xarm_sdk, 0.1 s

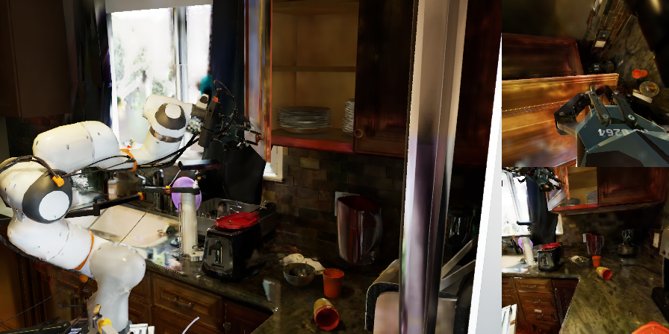R 443 160 583, 95 4 -30, -30 -1 -95, 30. Camera 224 -1252 810, 14 97 -22, 99 -14 0
arm.set_servo_cartesian([442.6, 159.8, 583.3, -107.5, 0.1, -87.7])
arm.set_gripper_position(287)

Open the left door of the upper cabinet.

arm.set_servo_cartesian([405.7, 165.8, 584.4, -107.9, 0.4, -88.5])
arm.set_gripper_position(1)
